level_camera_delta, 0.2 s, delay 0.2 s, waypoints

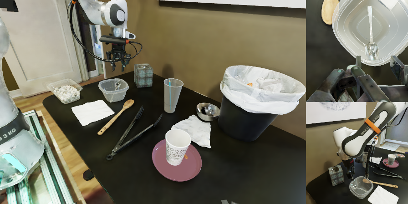R -181 340 850, -4 98 -17, -98 0 22, 52. Camera 501, 4 55 84, 100 -6 0

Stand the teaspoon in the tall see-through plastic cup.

R495518495501499500499
